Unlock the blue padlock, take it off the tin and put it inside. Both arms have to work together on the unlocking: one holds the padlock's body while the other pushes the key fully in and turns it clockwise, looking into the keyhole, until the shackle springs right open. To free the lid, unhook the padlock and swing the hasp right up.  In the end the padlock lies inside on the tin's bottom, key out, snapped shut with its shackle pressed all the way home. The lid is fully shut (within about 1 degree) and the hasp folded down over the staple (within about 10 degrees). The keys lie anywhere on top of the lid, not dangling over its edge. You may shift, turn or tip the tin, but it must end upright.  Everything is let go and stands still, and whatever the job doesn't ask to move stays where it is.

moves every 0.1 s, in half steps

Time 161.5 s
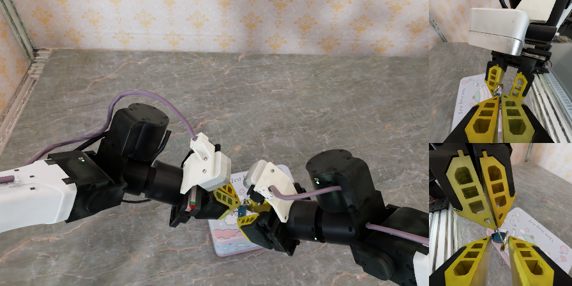C551 R511641326426555538546500589023 L510633326591542494494498400000

R498494509504520505490 L505498509
R502496508504516505490 L501498510
R504496507504512505490 L498502509
R504496505503510503490 L498504509
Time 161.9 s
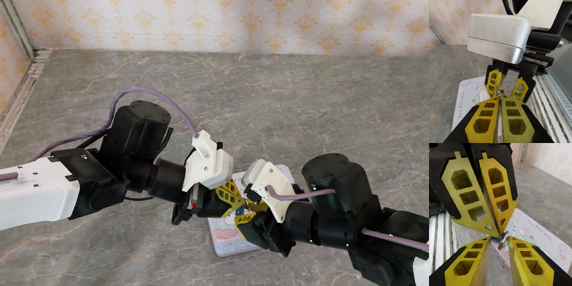C551 R510641326427554542550500587023 L511632326591540492492499400000

R505500503501508504490 L497506509
R504500501501506502490 L496508507
L495508506
L497508503
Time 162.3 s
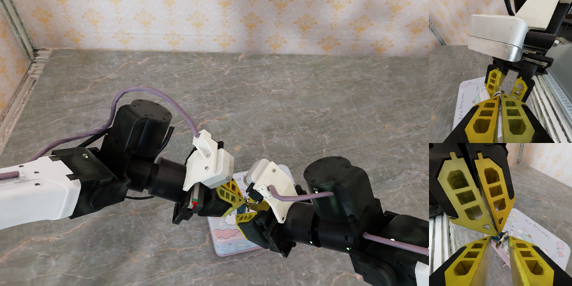C551 R511641327428553545553500585023 L511632326591540492492499400001

L497508503
L497508503
L497508503
L497508503
L497508503
L497506503
L497506503
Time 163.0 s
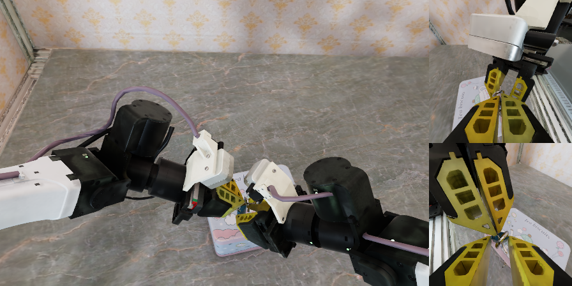C551 R511641327428553545553500585023 L511632326591540492492499400001

L497506503
L497504503
hold
L501496502
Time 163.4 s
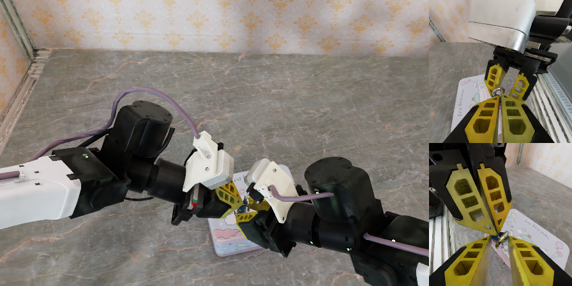C551 R511640327428552545553500585023 L511633326590542493493498400001

L501496502
L501496502
L501496502
L501496502
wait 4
L501496496
L500496492
L498496488
L500496485
R500502500500498500490 L497496482
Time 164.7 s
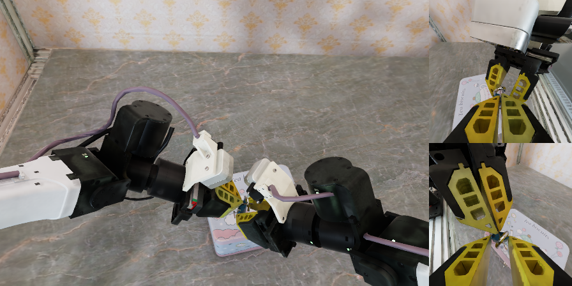C551 R511640327428552545553500585023 L510633327590542494494498400001

R500502500500496500490 L496496480
R500502500500486500490 L496496478
R500502500500476500490 L498496480
R499502498500468500490 L497498482
